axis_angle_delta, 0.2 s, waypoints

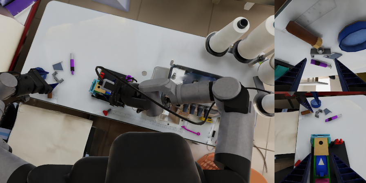R 346 135 129, 25 70 -67, 95 -32 1, 50. L 412 412 45, 32 -33 -89, 73 68 1, 71. Camera 145 -1 1159, 18 0 -98, 0 -100 0

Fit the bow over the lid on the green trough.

right position: 0.0 0.0 0.0; gripper: 5.1
left position: -0.2 0.1 -0.3; rotation: -0.24 0.64 0.73 1.4; gripper: 7.2
